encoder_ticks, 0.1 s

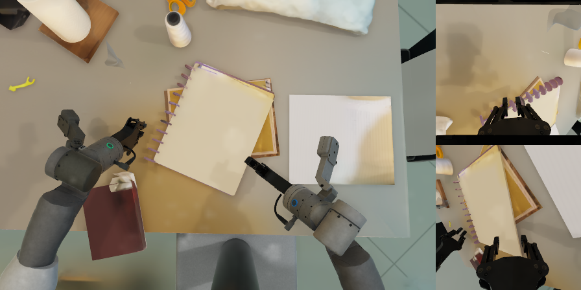R joints -20 13 -15 -124 101 33 -60, 319 -53 62, 43 50 -76, -43 -62 -65, 45. L joints -1 38 14 -110 -128 3 71, 410 226 46, 42 -20 -89, 79 -41 46, 17. Camera 295 -4 861, 9 5 -99, 0 -100 -5
1817,2193,1879,642,3202,2429,1363,45,2035,2482,2205,794,597,2082,2853,17

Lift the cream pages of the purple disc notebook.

1801,2157,1851,644,3176,2387,1349,45,1994,2442,2237,821,626,2024,2874,16
